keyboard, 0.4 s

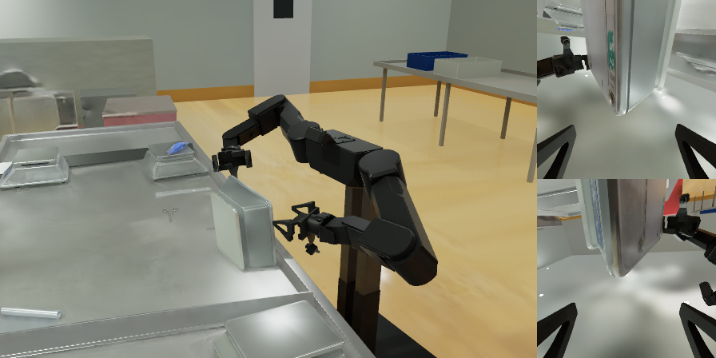R -131 586 1736, 10 5 -99, 99 -10 9, 100. L 52 631 1400, -81 0 59, -58 12 -80, 99. Base. Camera 843, 0 34 94, 100 0 0

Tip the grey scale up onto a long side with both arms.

R> a4 r2 w3 e1 j1 L> s4 q1
